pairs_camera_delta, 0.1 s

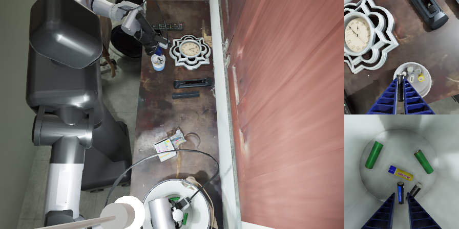R -17 448 950, 9 37 92, 62 71 -35, 25. L -63 -336 1235, 42 33 84, -43 89 -14, 13. Camera 1117, 0 -38 -93

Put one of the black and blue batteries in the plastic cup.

R: position x=+0 y=+3 z=+7 rotation rx=+0.1 ry=-0.2 rz=+0.1 grip=-1 | L: position x=+2 y=+6 z=+9 rotation rx=-0.1 ry=+0.1 rz=-0.1 grip=-13
